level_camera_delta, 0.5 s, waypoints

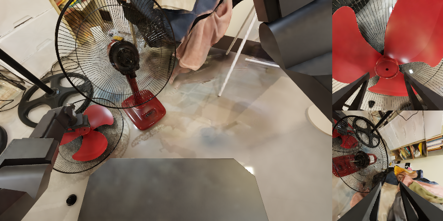R -58 52 434, -65 57 50, -21 -77 61, 40. L -473 663 269, -3 100 3, 94 1 35, 79. Base. Camera 756, 0 87 50, 100 0 0

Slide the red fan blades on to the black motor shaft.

R500500500500500500499 L502523500500499500501 B500500500
